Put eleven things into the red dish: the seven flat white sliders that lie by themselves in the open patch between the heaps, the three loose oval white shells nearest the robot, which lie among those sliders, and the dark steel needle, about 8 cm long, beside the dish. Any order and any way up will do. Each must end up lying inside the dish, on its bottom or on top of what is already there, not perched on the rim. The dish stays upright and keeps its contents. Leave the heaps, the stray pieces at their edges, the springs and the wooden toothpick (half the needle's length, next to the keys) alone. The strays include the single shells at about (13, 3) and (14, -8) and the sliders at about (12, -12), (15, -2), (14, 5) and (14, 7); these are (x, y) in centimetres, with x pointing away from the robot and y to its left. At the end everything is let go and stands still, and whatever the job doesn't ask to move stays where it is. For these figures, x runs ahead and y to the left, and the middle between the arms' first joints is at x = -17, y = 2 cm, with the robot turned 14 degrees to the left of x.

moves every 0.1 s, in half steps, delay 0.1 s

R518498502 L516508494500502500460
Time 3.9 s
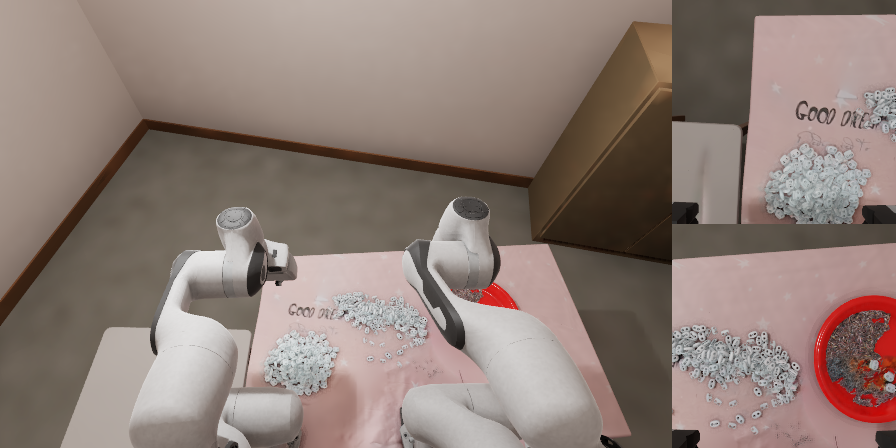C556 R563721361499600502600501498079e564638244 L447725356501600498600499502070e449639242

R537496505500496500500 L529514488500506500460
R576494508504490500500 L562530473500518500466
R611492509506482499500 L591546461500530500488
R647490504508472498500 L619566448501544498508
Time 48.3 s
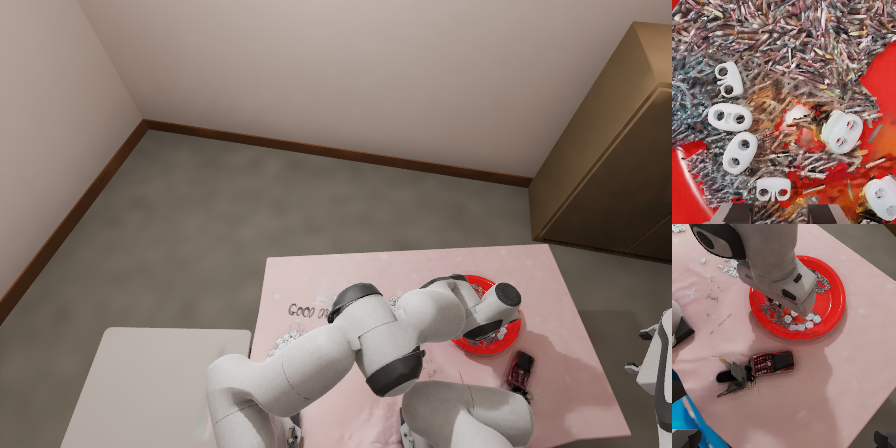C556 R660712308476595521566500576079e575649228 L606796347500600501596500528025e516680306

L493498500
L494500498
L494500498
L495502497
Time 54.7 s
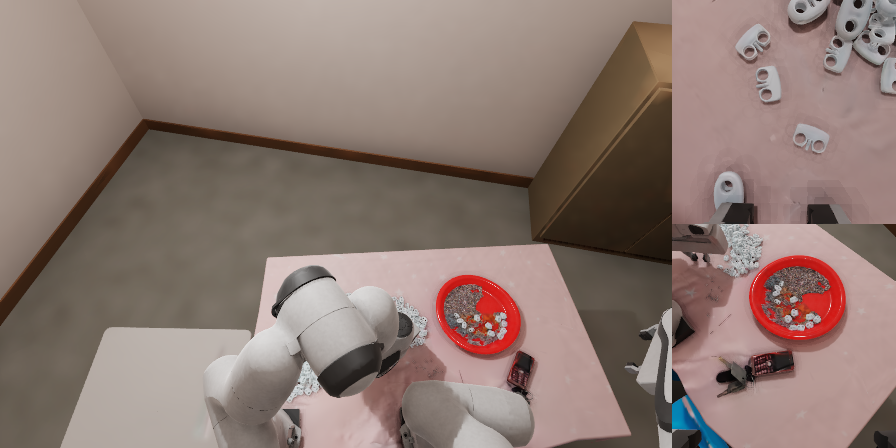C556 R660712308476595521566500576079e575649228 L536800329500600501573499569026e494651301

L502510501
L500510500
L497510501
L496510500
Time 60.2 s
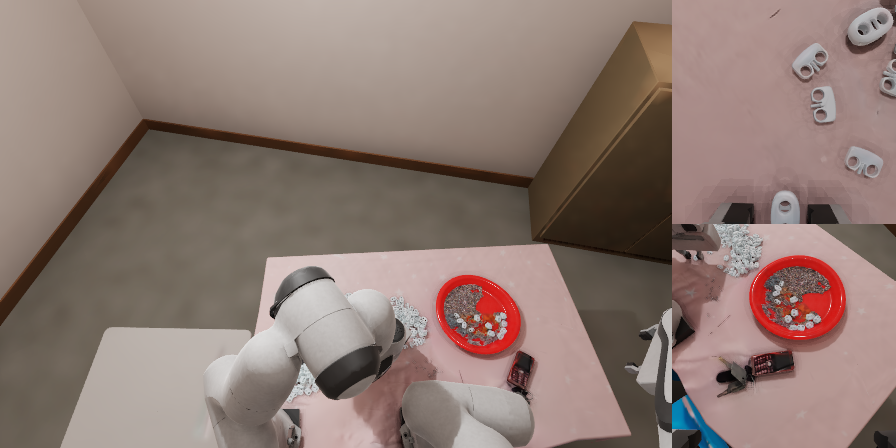C556 R660712308476595521566500576079e575649228 L529801326499600501569500572026e494650300

hold
hold
hold
L502504501
L499506502
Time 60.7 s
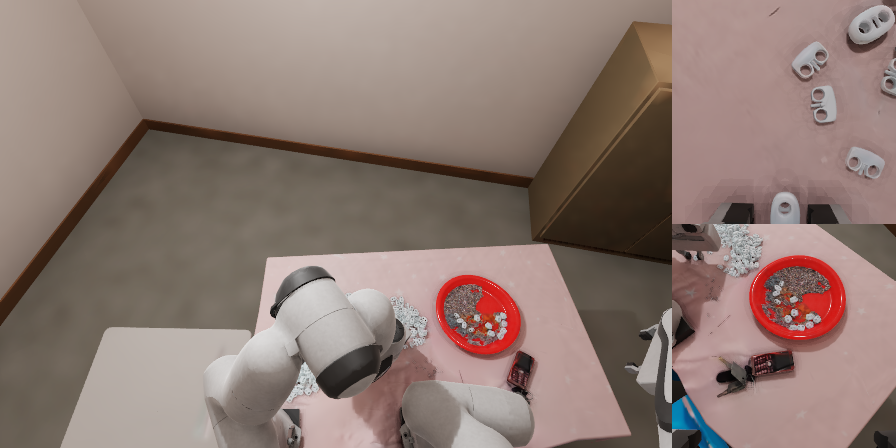C556 R660712308476595521566500576079e575649228 L530801326500600501569500572026e494650301

L499506502500500500495
L497504501500500500495
L500502500500500500494
L500500500500500500494
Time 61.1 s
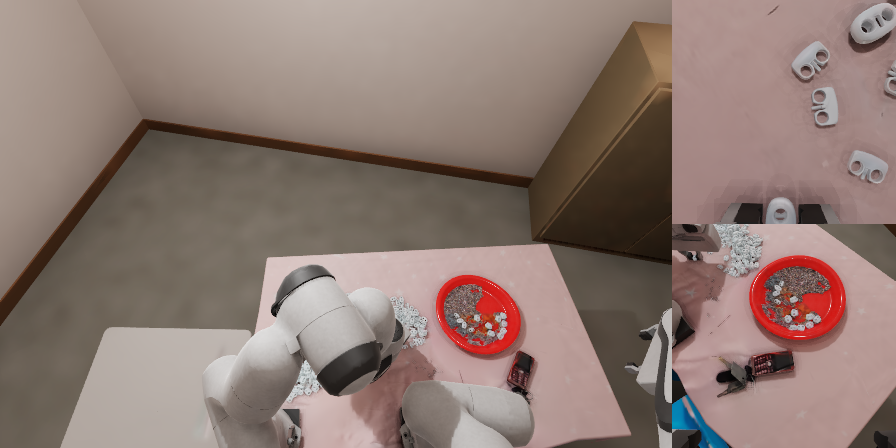C556 R660712308476595521566500576079e575649228 L529802327500600500569500572016e494651301

L501498498500500500494
L501498498500500500495
L501498498500500500495
L500498500500500500495
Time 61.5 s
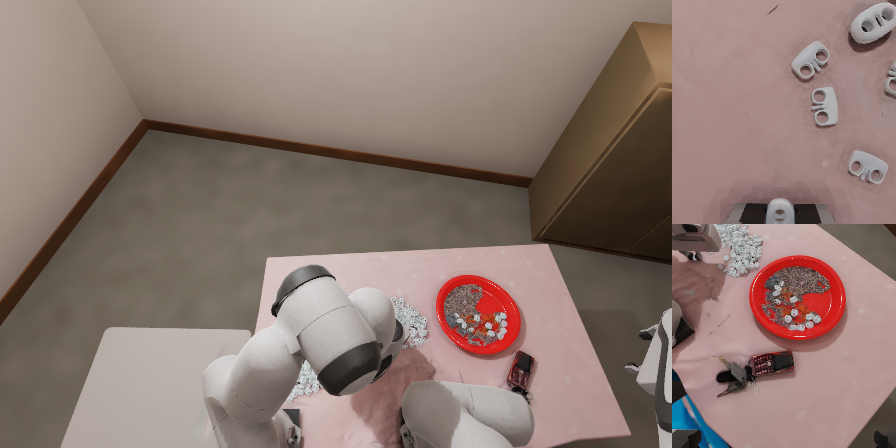C556 R660712308476595521566500576079e575649228 L530802327500600500569500572013e494651301

L500498500500500500507
hold
hold
hold
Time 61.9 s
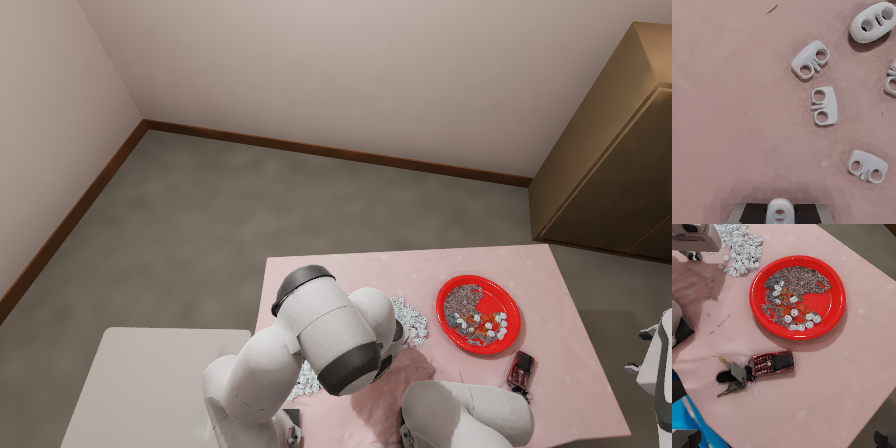C556 R660712308476595521566500576079e575649228 L530802327500600500569500572013e494651301

L500488500500504500500
L500476500
L508442498500516500500
L515410498500524500500
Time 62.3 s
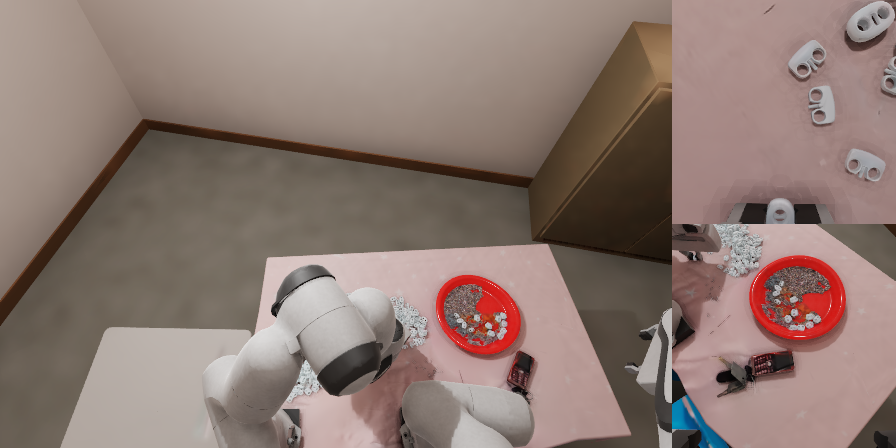C556 R660712308476595521566500576079e575649228 L530801327500600501571499570013e493649300

L564400501499538502500
L607398504499548502500
L643426518502554501500
L662458533503556502500
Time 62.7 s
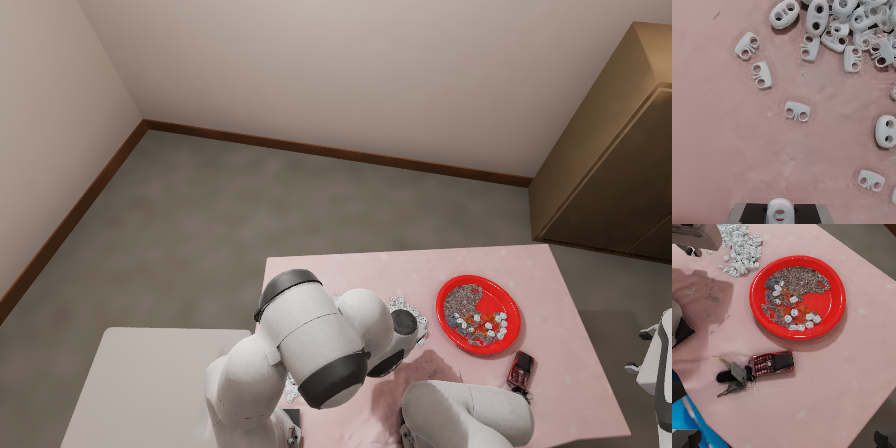C556 R660712308476595521566500576079e575649228 L547786327502600499586498552013e489646296

L663488557504558505500
L662510573503558507500
L656524598502558508500
L650530615503556507500
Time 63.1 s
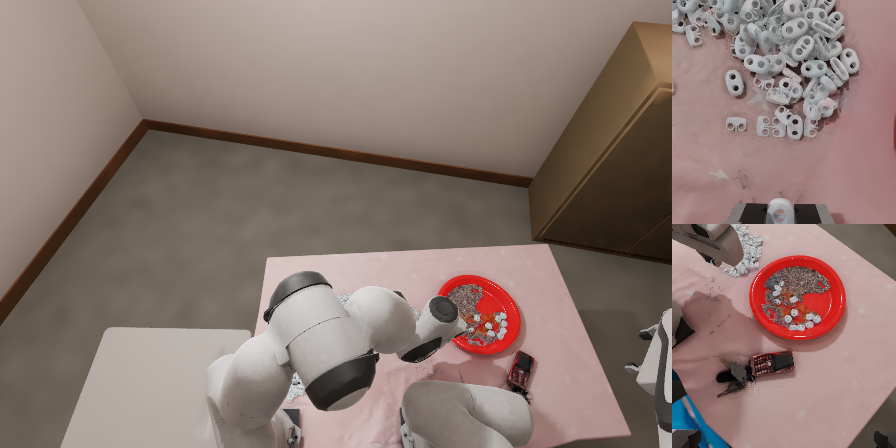C556 R660712308476595521566500576079e575649228 L568783334503600499596497528013e494650298

L637528638503556507500
L627524650503556507500
L609528653505552508500
L595534649506550506500
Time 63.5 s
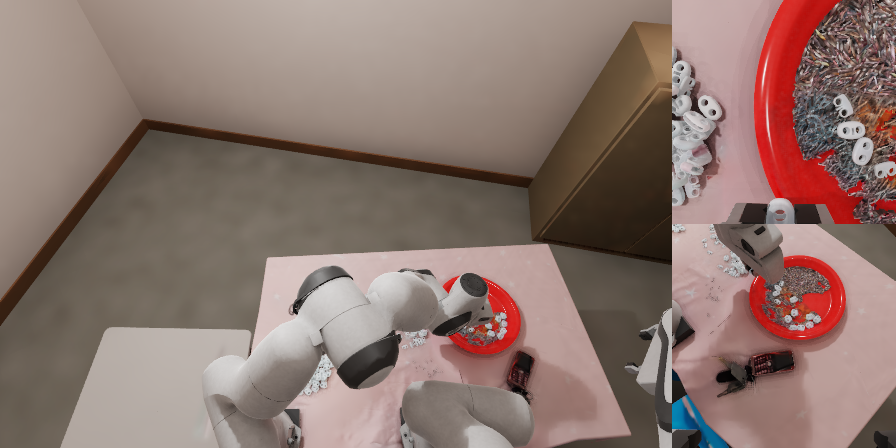C556 R660712308476595521566500576079e575649228 L589786355503600498600497497013e504665309

L565548613506538506500
L542562579506530506500
L521556545506518506500
L509544523506512506500
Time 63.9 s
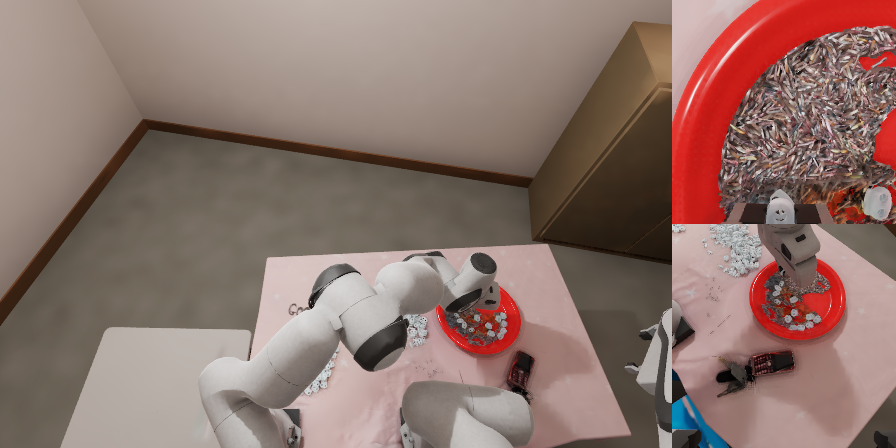C556 R660712308476595521566500576079e575649228 L596794366502600498599497484013e509676316

L503526514506506506500
L501512513506504506500
L499500516507504504500
L497496515507504504500
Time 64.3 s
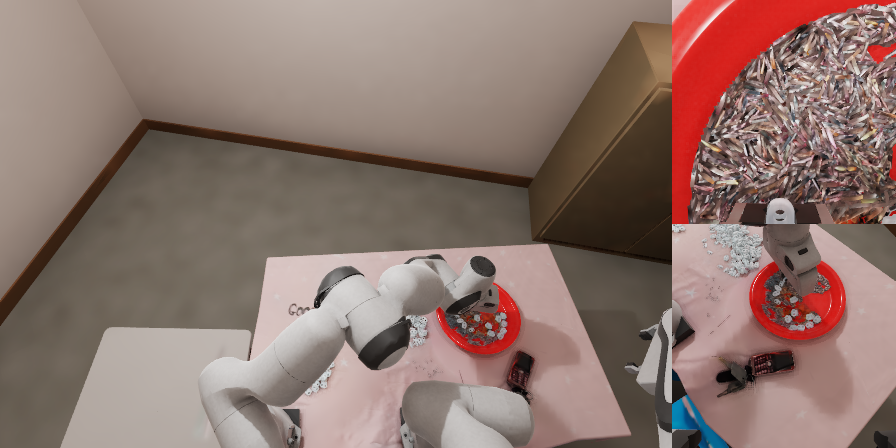C556 R660712308476595521566500576079e575649228 L596797365502600498599497483013e510680317

L496496514507504504514
L496498514506504506513
L493498515506504506509
L494498513504502505500
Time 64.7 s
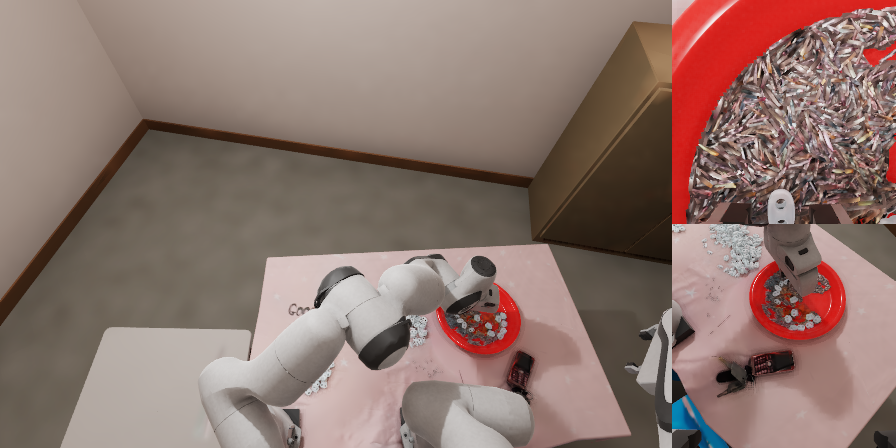C556 R660712308476595521566500576079e575649228 L596797366502600499598498481027e510680317

L495498508
L498500503
hold
hold
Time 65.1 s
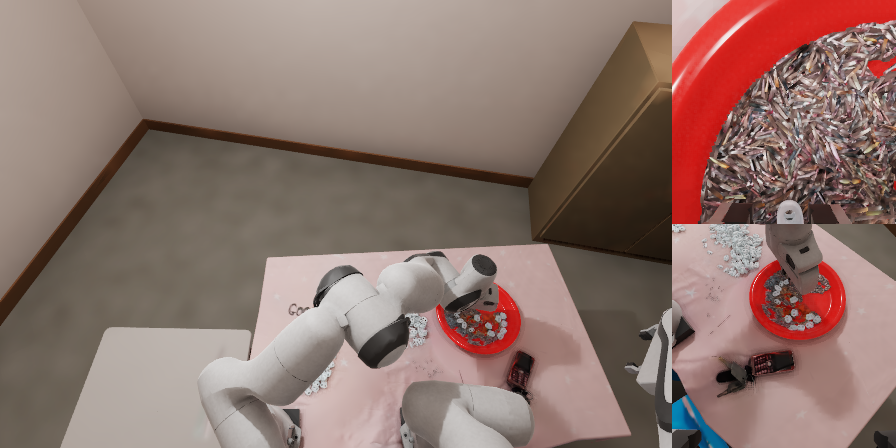C556 R660712308476595521566500576079e575649228 L596796368500600500598500481026e510680318

hold
hold
hold
hold
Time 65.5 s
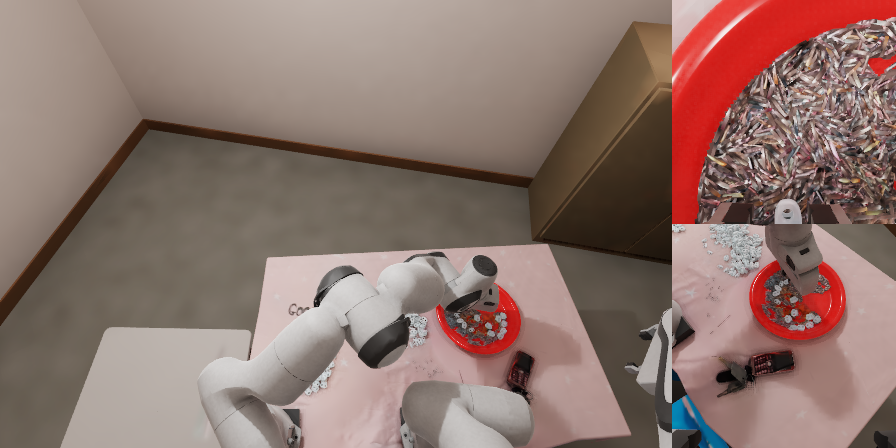C556 R660712308476595521566500576079e575649228 L596796367500600500598500481026e510680318

hold
L500480500502502501500
L498462499502506501500
L466444486502518501500
L434430470500530500500
L384438444500546500500
L343452426498558499500
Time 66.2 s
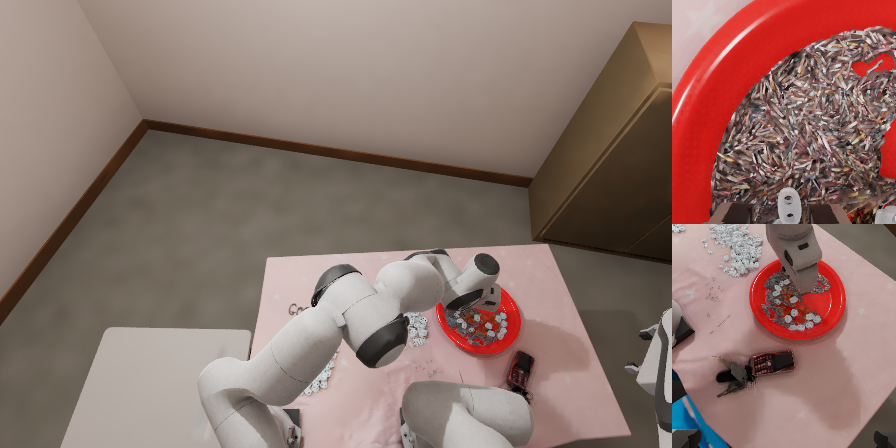C556 R660712308476595521566500576079e575649228 L591790365499600501595501468026e505672317

L315466415498564499500
L300476405498566499500
L296480403499566497500
L301480403499568497500
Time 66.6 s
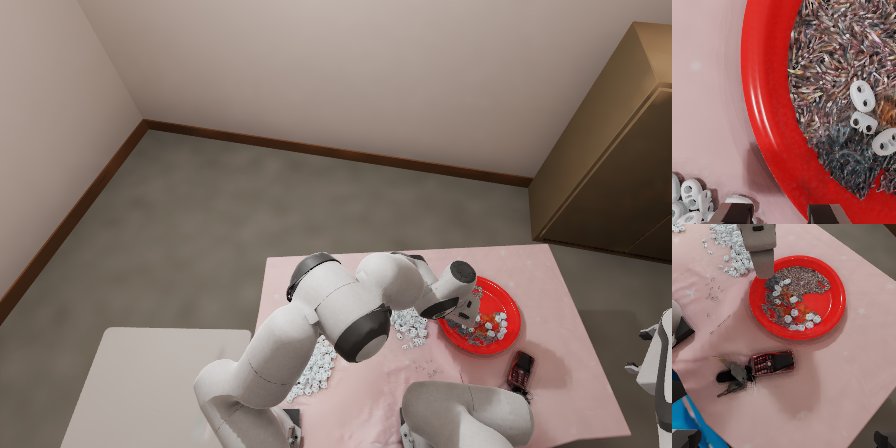C556 R660712308476595521566500576079e575649228 L568789354499600500579500439026e494658315

L302480404501568498500
L305478408502568497500
L323488417502562497500
L337498424502558497500
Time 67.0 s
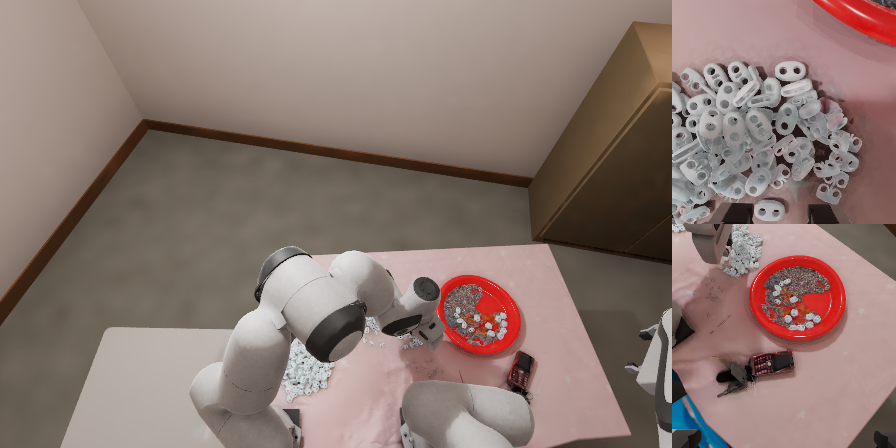C556 R660712308476595521566500576079e575649228 L546789344499600499558500419026e485650312

L381514445502546497500
L421526461502536497500
L454518480502522497500
L474510493502512497500
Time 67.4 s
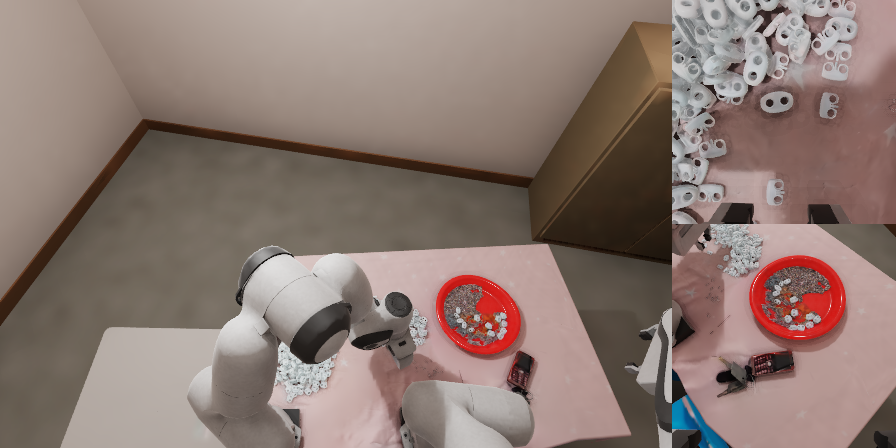C556 R660712308476595521566500576079e575649228 L533792337499600500541500409026e480646310

L483504496500506496500
L485502497
L485502497
L485504497
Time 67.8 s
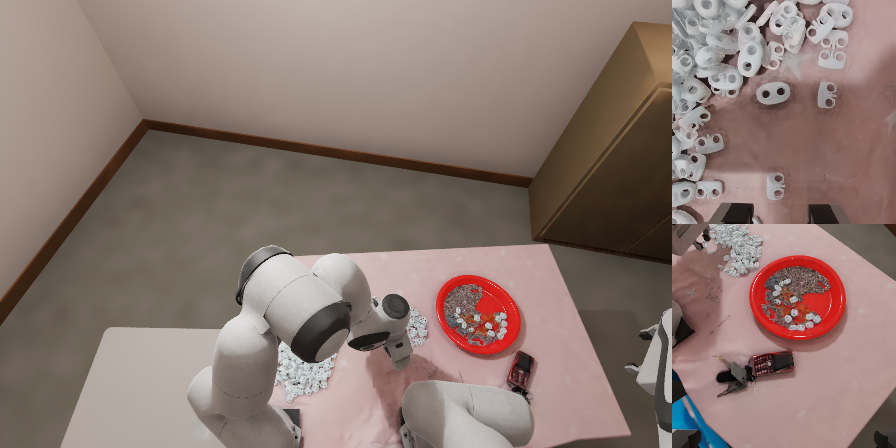C556 R660712308476595521566500576079e575649228 L532793337500600500539500408026e480646311

L485504497
L487502499
L492500497
hold
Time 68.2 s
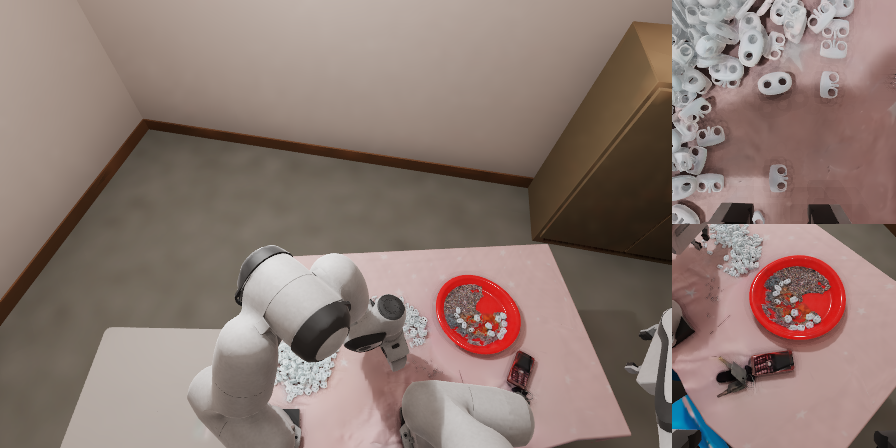C556 R660712308476595521566500576079e575649228 L530793337501600500538499408026e480646311

L503496499
L503496499
L503496499
L503496499
L502496501
L502496501
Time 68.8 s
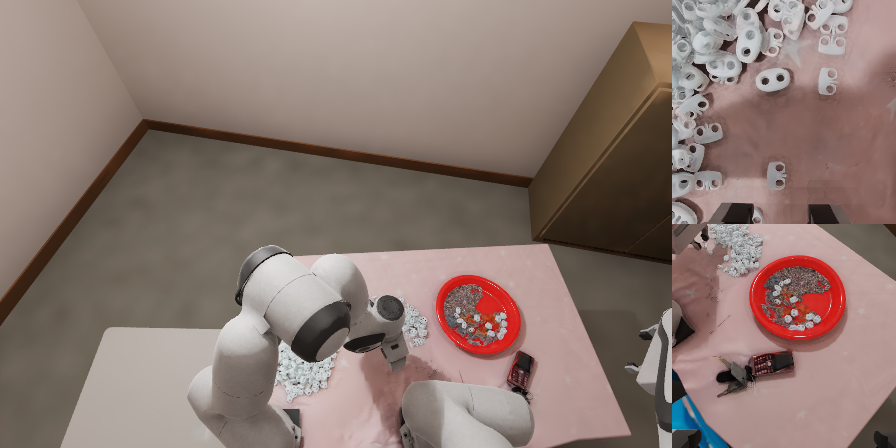C556 R660712308476595521565500576079e575649228 L531793337501600500538499408026e480646311

L501496503
L501496503
L501496503
hold
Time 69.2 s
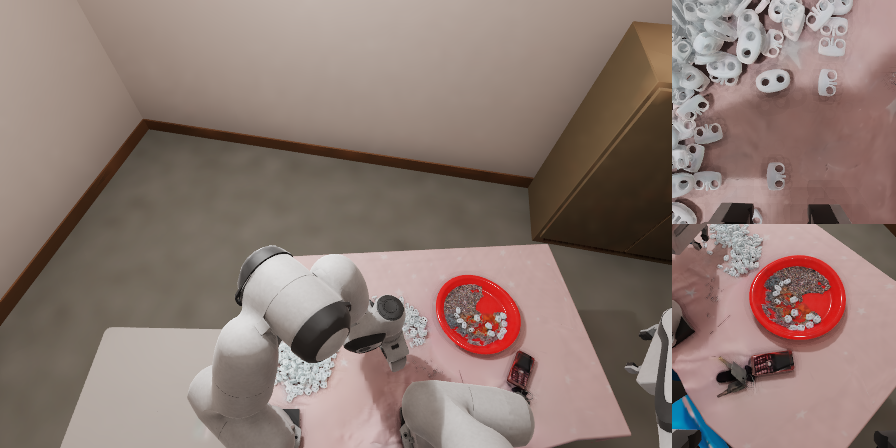C556 R660712308476595521565500576079e575649228 L531793337501600500539499408026e480646311

hold
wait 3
L502516504
L506526506
L507534507
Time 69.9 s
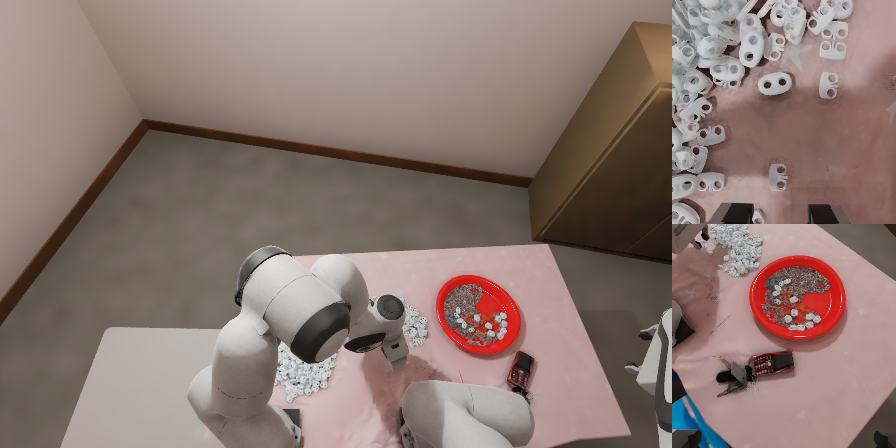C556 R660712308476595521565500576079e575649228 L530793337501600500539500408026e480646310

L512540508
L515540507
L516542505
L514542504
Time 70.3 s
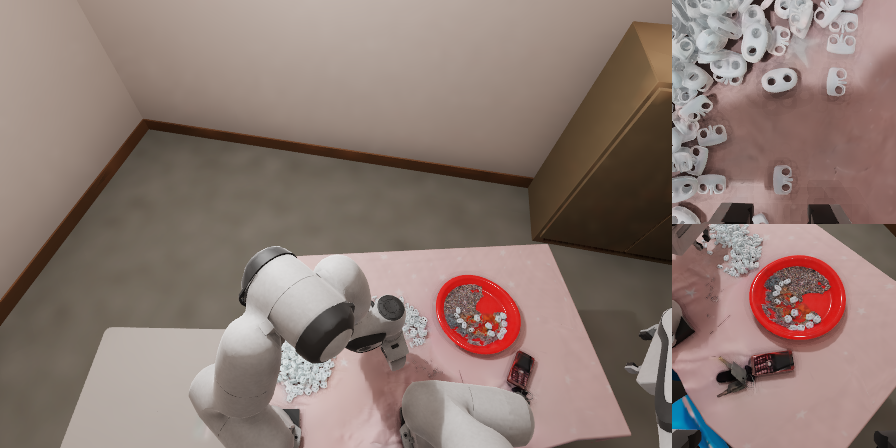C556 R660712308476595521565500576079e575649228 L531795338500600500538500408026e482648311

L512540503
L509538504
L509536504
L508532503
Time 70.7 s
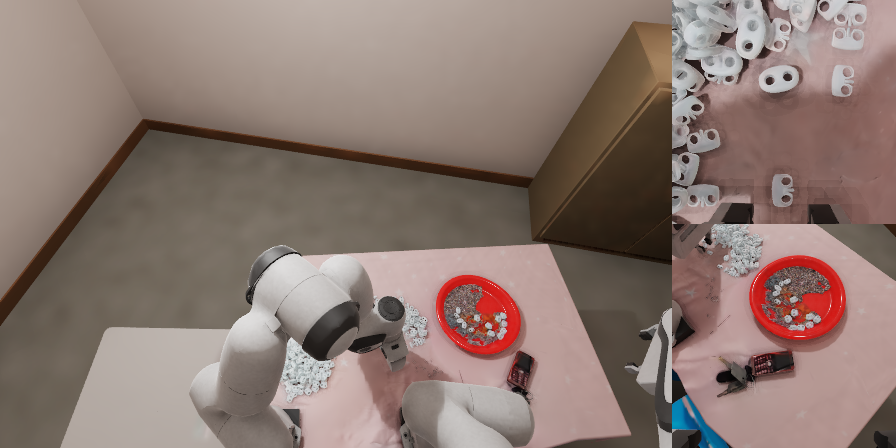C556 R660712308476595521565500576079e575649228 L531798338500600500539500408026e484649312

L508530503
L508526503
L508524503
L511522502
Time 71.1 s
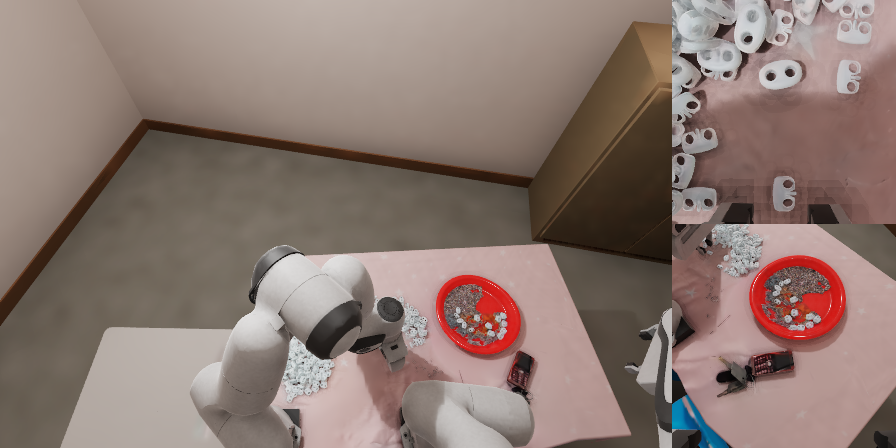C556 R660712308476595521565500576079e575649228 L530799338500600500539500408026e485650313

L511522502
L511520502
L511520502
L508520503
L506516502
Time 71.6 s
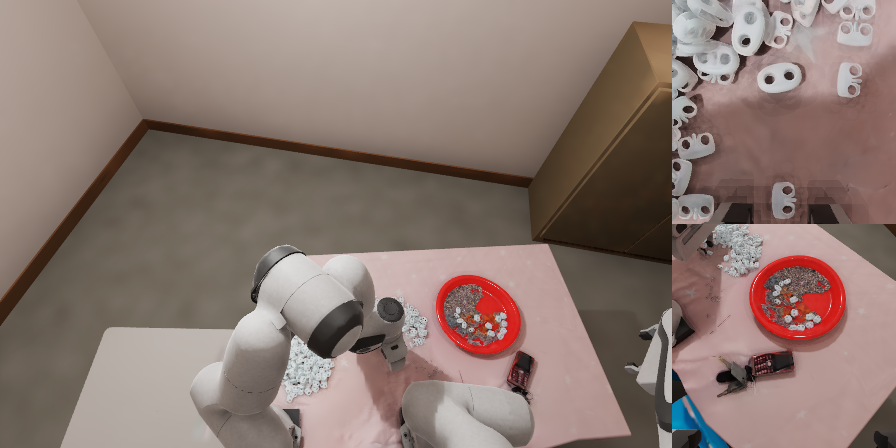C556 R660712308476595521565500576079e575649228 L531801338501600500538500408026e486652314

L503510502
hold
L500500500
hold
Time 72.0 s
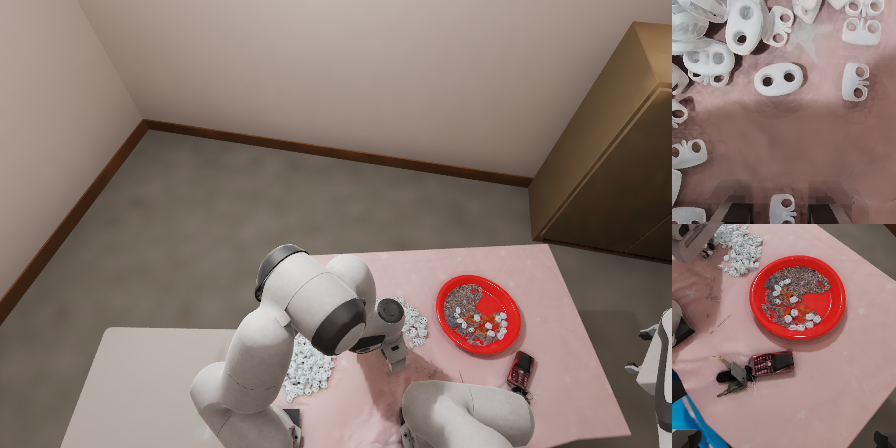C556 R660712308476595521565500576079e575649228 L532802338501600500539499408026e487653315

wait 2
L500500500500500500495
L500500500500500500495
L500500500500500500494
L500496493500500500494
L499496494500500500494
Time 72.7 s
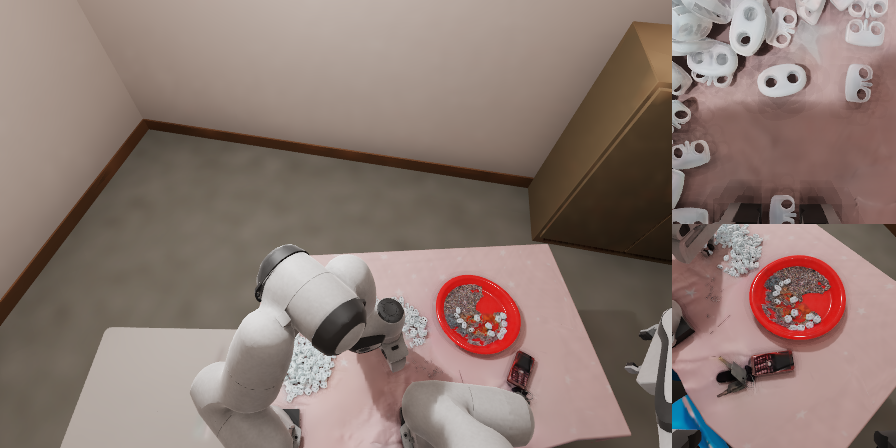C556 R660712308476595521565500576079e575649228 L531802339501600500539500408011e487653315

L499496494500502500495
L500496493500502500495
L500494493500502500495
L500494493500500500495
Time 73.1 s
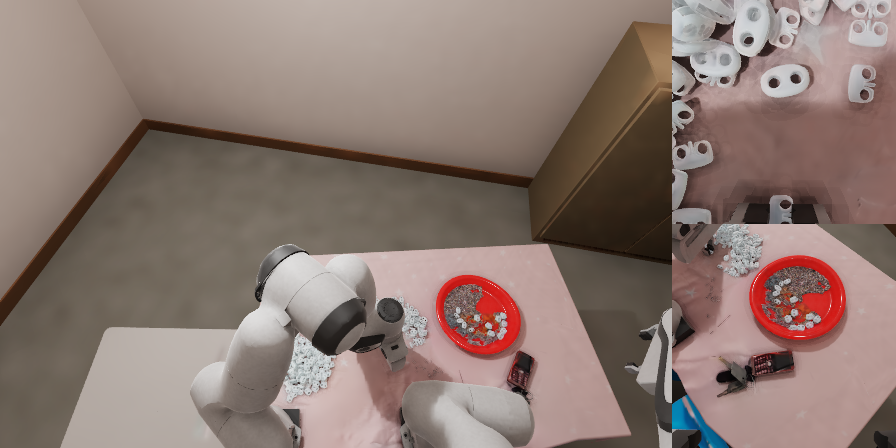C556 R660712308476595521565500576079e575649228 L531802339501600500539500408010e487653315

L500494493500500500495
L499494494500500500507
L496494495
L495494497
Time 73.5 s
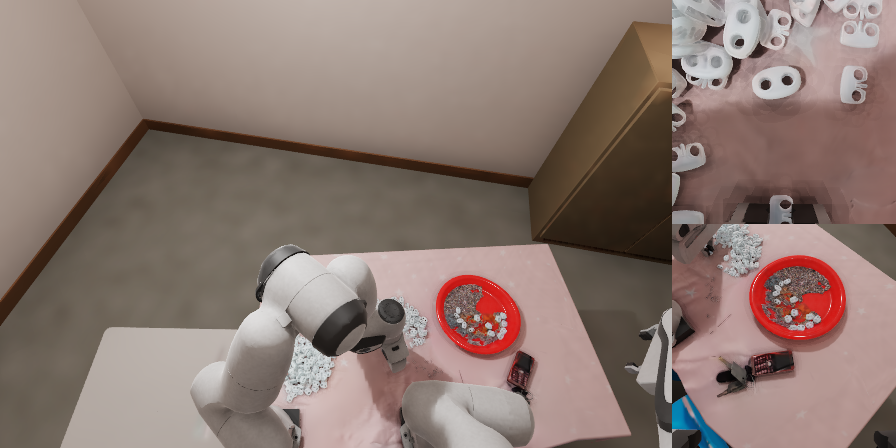C556 R660712308476595521565500576079e575649228 L532802338501600500538500408010e487653315

L495494497
L495494497
L495484497
L495472497500502500500
L503440495500508500500
L510408492500514500500
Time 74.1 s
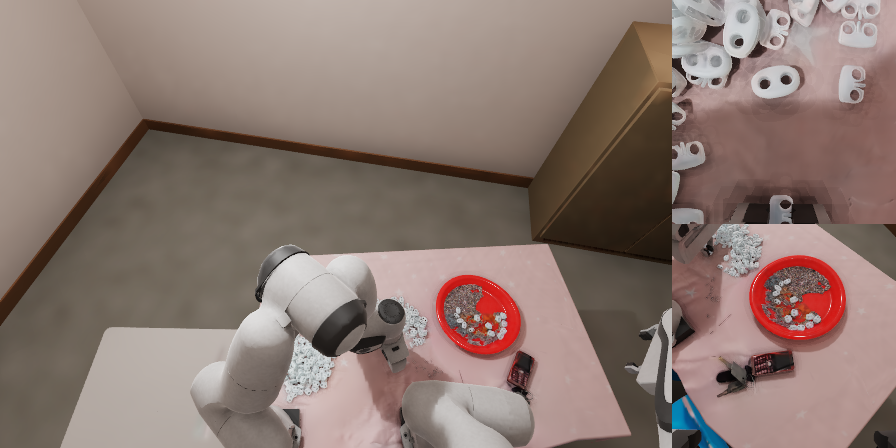C556 R660712308476595521565500576079e575649228 L533799337502600500538499407010e484650313

L552398479499522502500
L588398466501526503500
L628426463499528502500
L659458464498530503500
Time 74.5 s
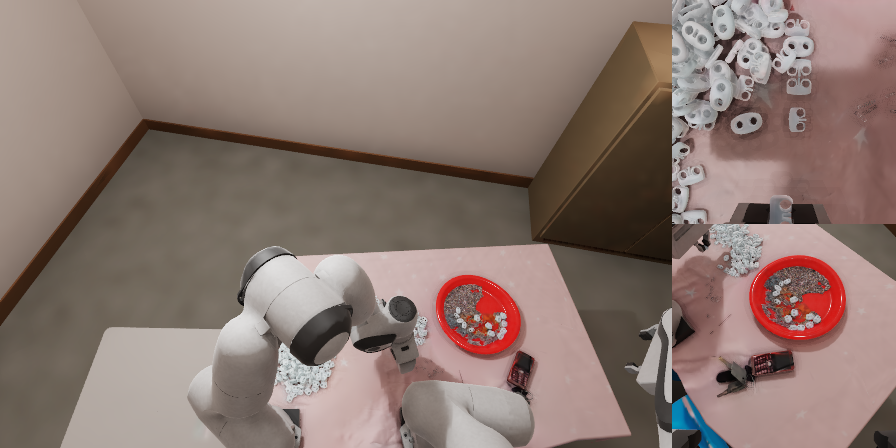C556 R660712308476595521565500576079e575649228 L545786333502600502526501403010e482646309

L679486484496530502500
L688506504495530504500
L690520534492530505500
L688528559491530503500
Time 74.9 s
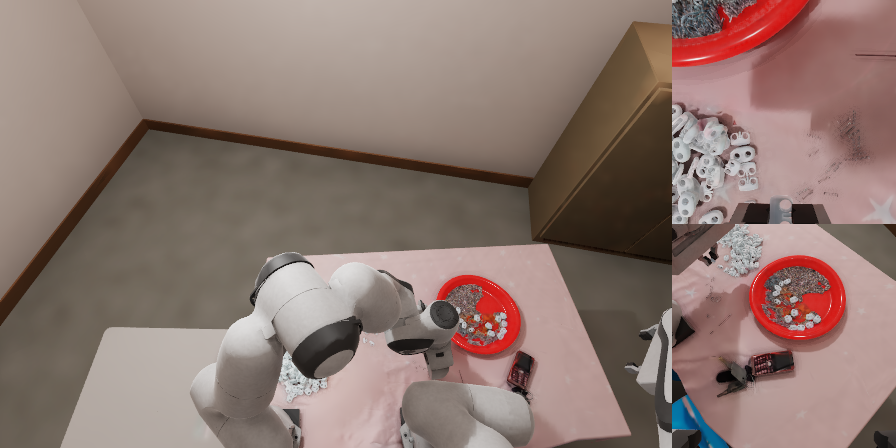C556 R660712308476595521565500576079e575649228 L567782331502600504513503401010e488650308

L679530588491530503500
L669528606492530502500
L651534613492528502500
L635540612493528503500
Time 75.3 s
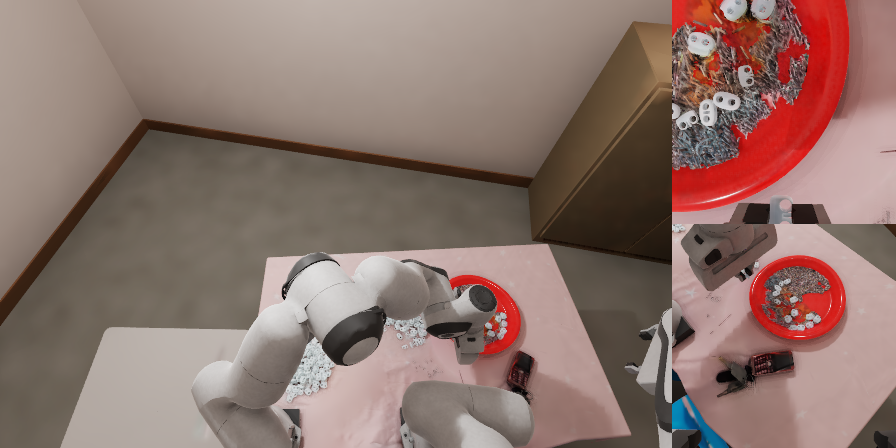C556 R660712308476595521565500576079e575649228 L589784345501600503499503400010e498663316

L600554581493522503500
L573566554494518501500
L545562526494512501500
L527550510496510502500
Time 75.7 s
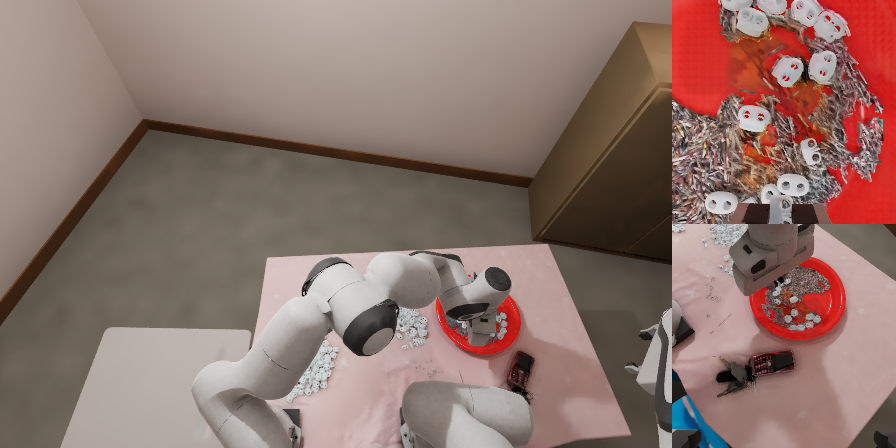C556 R660712308476595521565500576079e575649228 L600791355501600501492501400010e504676322

L517530506498508503500
L515516507499506502500
L513504506
L510500506
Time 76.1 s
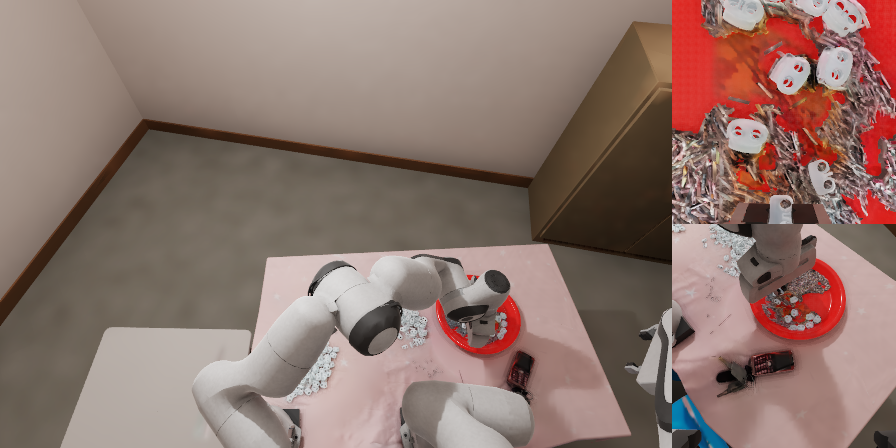C556 R660712308476595521565500576079e575649228 L601795355501600500491500400010e506681323

L508500505499506502514
L508502505499506502514
L508502505499506502509
L507502504
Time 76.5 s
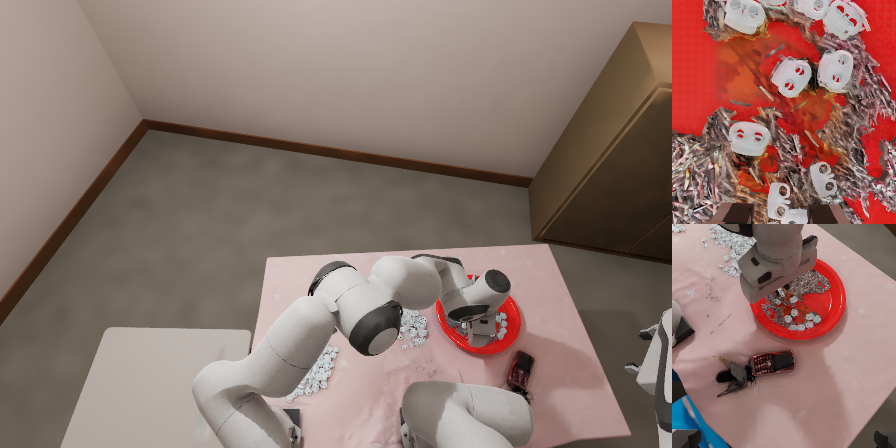C556 R660712308476595521565500576079e575649228 L602795356501600500490500401025e506681323

L505504503
L503504502
hold
hold
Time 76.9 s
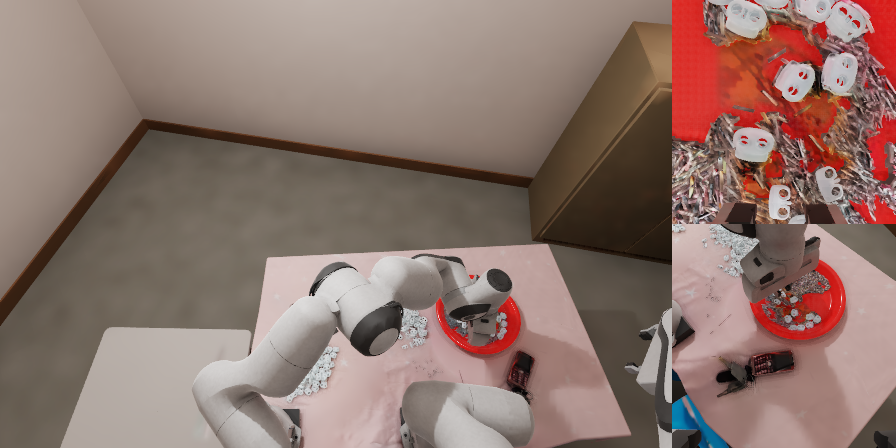C556 R660712308476595521565500576079e575649228 L603796356500600500488500401023e507682323

hold
L499496497
L499496497
L499496497
L499496497
L499496497
L498496499
L498496499
L498496499
L498498499
L498498499
L498498499
L498498499
L497480498
L497462498500502500500
L465444492500508500500
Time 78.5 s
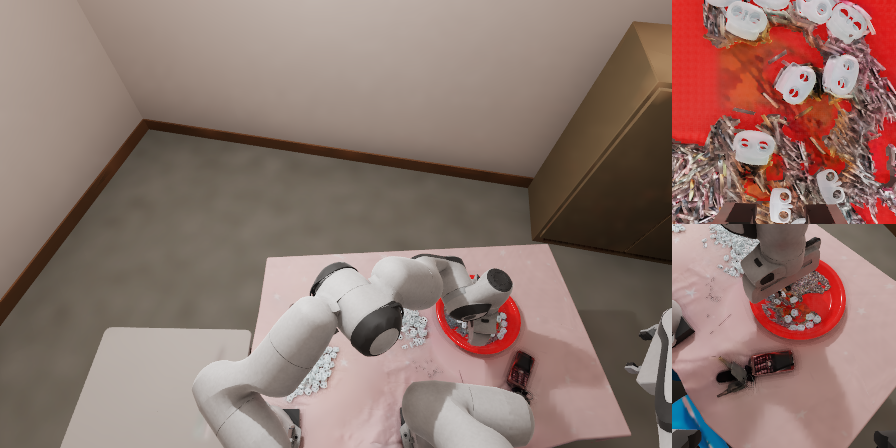C556 R660712308476595521565500576079e575649228 L603795356500600500488500401023e506681323

L433434486500512500500
L381448474499520502500
L339464466499524502500
L315482459498528499500
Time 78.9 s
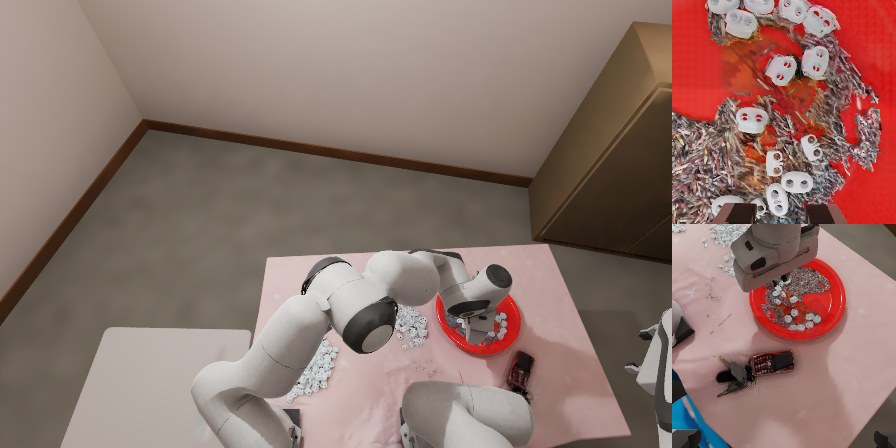C556 R660712308476595521565500576079e575649228 L594787355499600500480499402023e500672322

L303492455499528497500
L303496452502530497500
L307494450502530497500
L311490450504532498500
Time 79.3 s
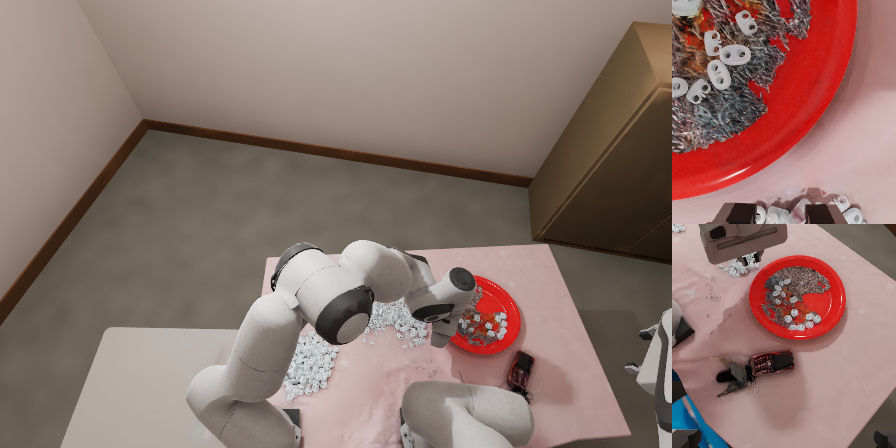C556 R660712308476595521565500576079e575649228 L568787350499600498467498406023e488658321

L315488451504532498500
L316488453505532496500
L318488454505530496500
L334500458505528496500
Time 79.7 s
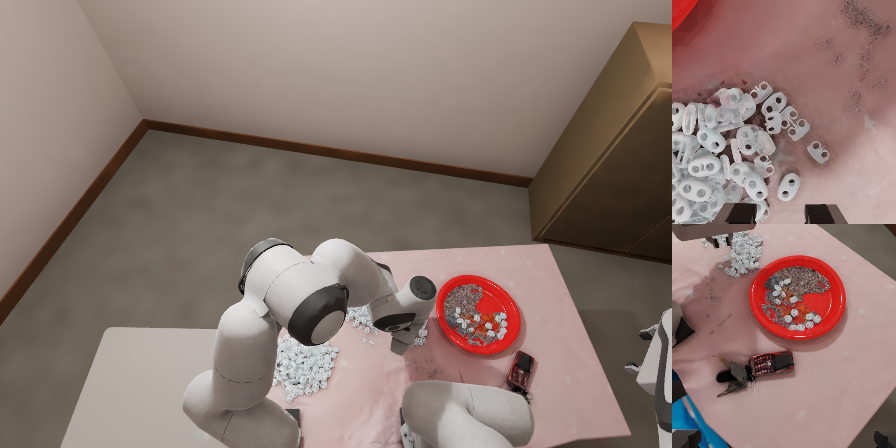C556 R660712308476595521565500576079e575649228 L539787343499600498452497413023e476648316

L351510462505526496500
L398522470503522495500
L436532481503518495500
L472526489503512495500
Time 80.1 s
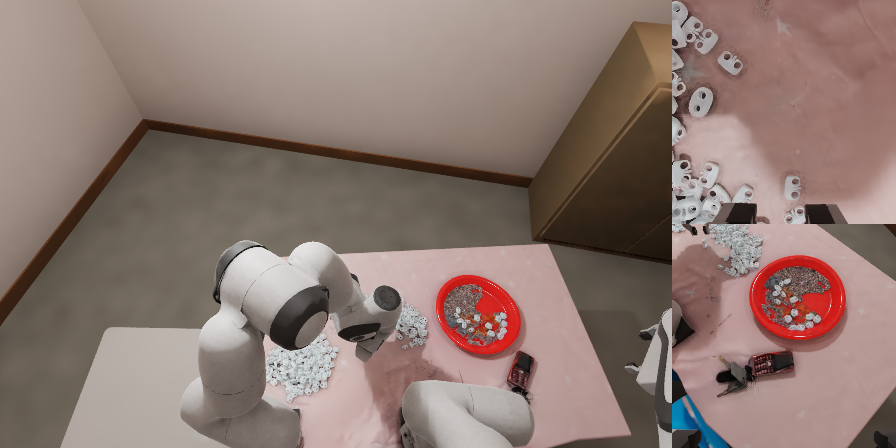C556 R660712308476595521565500576079e575649228 L523790340498600499443498418023e470644314

L493518496502506497500
L503512495
L508510495
L507510497
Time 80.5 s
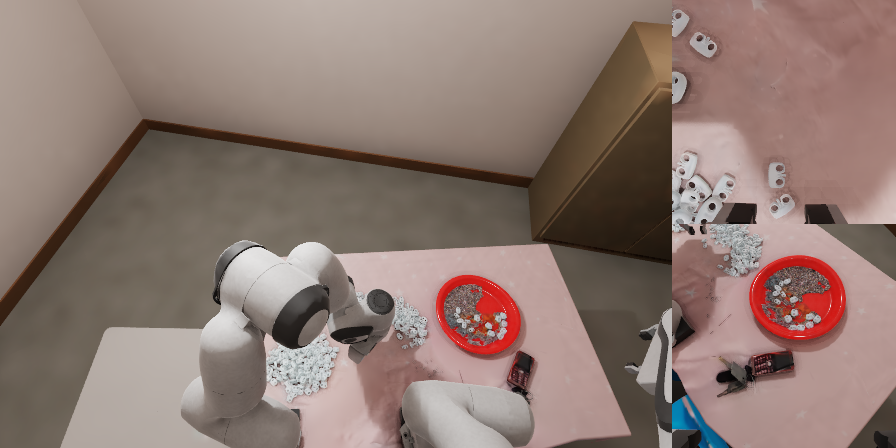C556 R660712308476595521566500576079e575649228 L522791339498600499441498419023e471644314

L504510498
L504510498
L504508498
L503506499
